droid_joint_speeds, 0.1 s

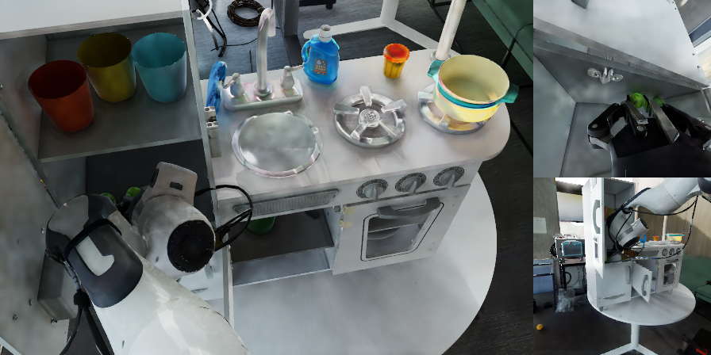R joints -7 18 12 -110 70 180 -77, 762 -19 381, 78 11 -62, -14 99 0, 32. Camera 151 -1 1200, 54 -25 -81, -44 -90 -1

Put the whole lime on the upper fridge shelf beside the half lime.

[0.03, 0.00, -0.04, -0.01, -0.05, 0.01, 0.07, 0.50]
